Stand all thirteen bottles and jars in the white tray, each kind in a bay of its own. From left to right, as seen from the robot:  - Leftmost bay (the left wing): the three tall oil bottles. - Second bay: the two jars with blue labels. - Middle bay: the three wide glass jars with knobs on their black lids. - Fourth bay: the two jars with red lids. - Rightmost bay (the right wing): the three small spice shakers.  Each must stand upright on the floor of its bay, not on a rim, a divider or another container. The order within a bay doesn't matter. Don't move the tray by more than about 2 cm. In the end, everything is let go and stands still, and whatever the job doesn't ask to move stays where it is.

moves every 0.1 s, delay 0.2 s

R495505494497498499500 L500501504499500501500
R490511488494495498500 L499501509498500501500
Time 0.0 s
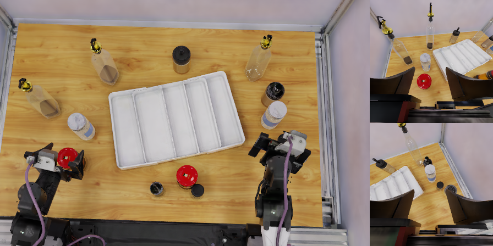C575 R567801317527541587594511466091 L417804315523518596597497478090

R478517479490489495500 L496515513488499504500
R469522473487484493500 L494524516479497506500
R454525464485475491489 L491525519471496508493
R446529457484469490489 L490519521467495510493
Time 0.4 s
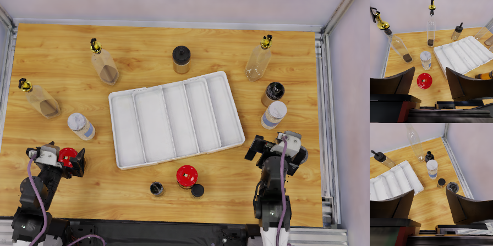C575 R563805315521546587596508473091 L417809317521528594598497479090

R442537451481463491478 L489513524468495510494
R443543447480460492485 L489511524470495510500
R452543447480461493485 L492510522477496508500
R455543447480462493494 L495505520484497505500
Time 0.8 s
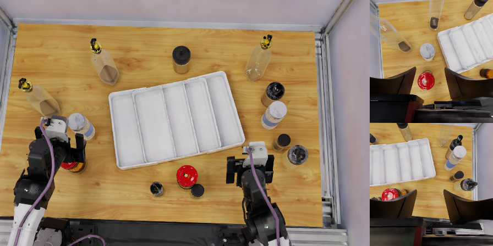C575 R543811303491556582599501510071 L416819325515562577599498483083

R454537455484468496500 L496502515491498503500
R451533464488474498500 L497499512495499502500
R457528474492482498500 L496494507
R464524482494488497500 L496489506
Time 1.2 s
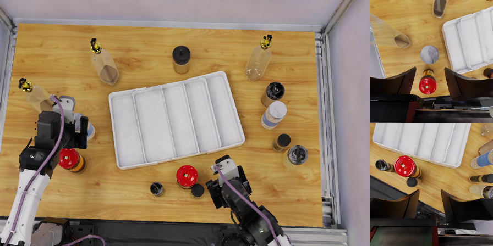C575 R527823288465570562587500549061 L415825331510577563599499485083

R475513492498496499500 L496486505503499501500
R482505499501500501500 L497486505503499501500
R490500504503504502500 L497486505503499501500
R495499505503505502500 L497487505503499501500
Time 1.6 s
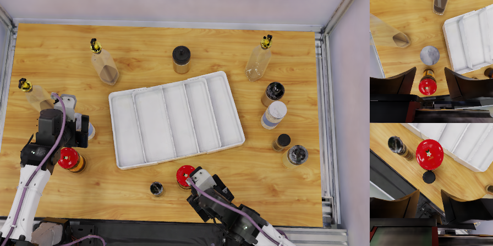C575 R516831280458578547575501566061 L415827331510579561599499485083

R498498506503505502500 L497489504503499501500
R500499506502504502500 L497494502
R500499506502504501500 L498498500
R500499505502503501500 L499498500
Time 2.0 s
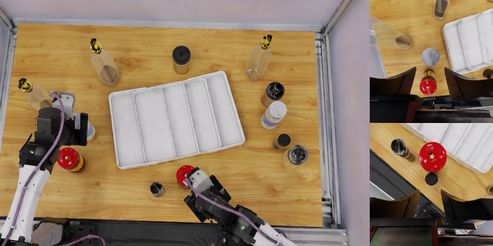C575 R515831280458577548576501565061 L415824332509578562599500486083

R500498504502503501500 L500498500
R500499503 L500498500
R500499502
hold
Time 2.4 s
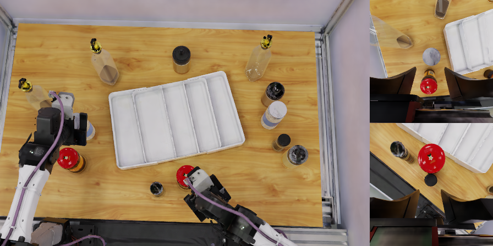C575 R515831281458576550577501563061 L414824332508578562599501487083

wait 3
R497502503500499501500
R493505507501499502500
R488514510501498502500
R485522513501496502500
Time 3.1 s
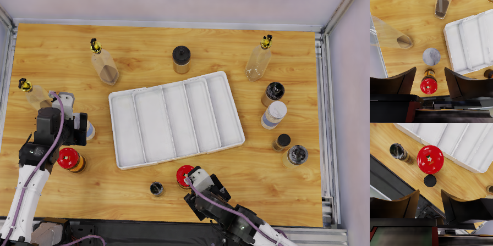C575 R514831281458575551578501562061 L414824332508578562599501487083

R485527512500495502500
R485527511500495502500
R487522508500496502500
R489519507500497501500
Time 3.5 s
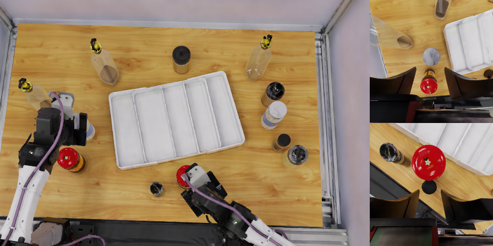C575 R513840285460576551579500562061 L414823332508577563599501487083

R492513506
R494511505501499502500
R495507504
R495504503
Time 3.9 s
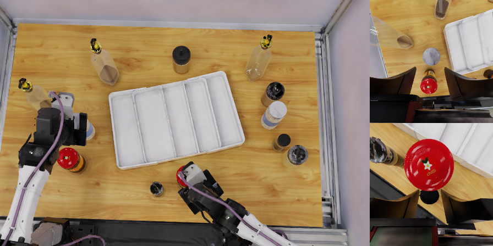C575 R511847286461577550579500562061 L414823332508577563599501487083

R496502502
R497501501
hold
hold
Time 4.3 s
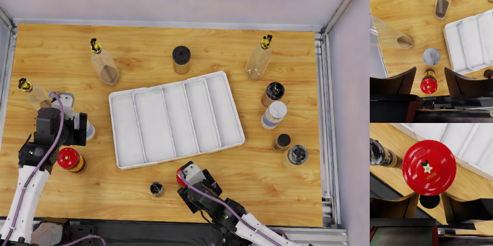C575 R510848287460576551579500562061 L414823332508577563599501487083

hold
hold
R500501499499498499465
R500501499499498499465
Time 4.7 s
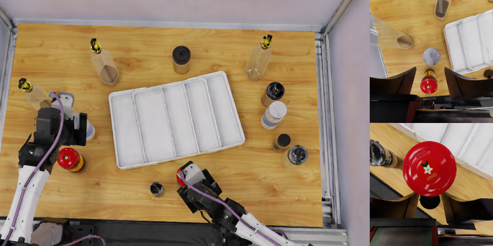C575 R510848287459575551579501562061 L414823332508577563599501487083

R500500499499499500476
R500500499499499500487
R500500499499500500487
R500500499499500500487
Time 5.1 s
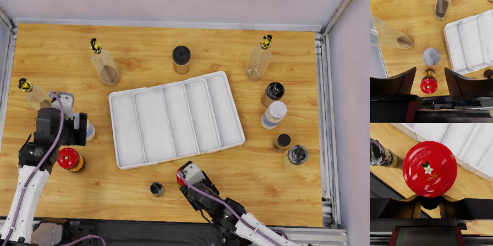C575 R510848287459576551578500563040 L414823332508577563599501487083

R500489499
R499478500500500501490
R500473500
R499468502
R506476501502501501490
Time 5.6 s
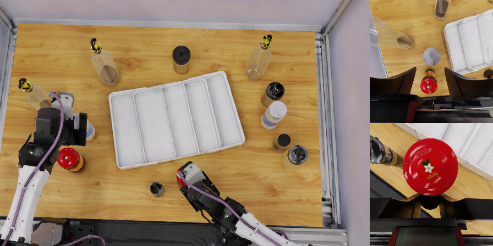C575 R510848286460578549578501563040 L414823332508577563599501487083

R515486497501500500490
R527487501501501500490
R536483505501502501490
R538476518503505502490
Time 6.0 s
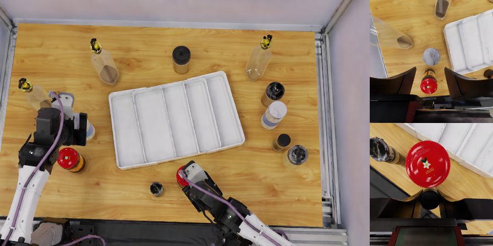C575 R513844286460578548578501563040 L414823332508577563599501487083

R534471526504505502490
R528461545505508502490
R523448563508511503490
R517444580508515503490
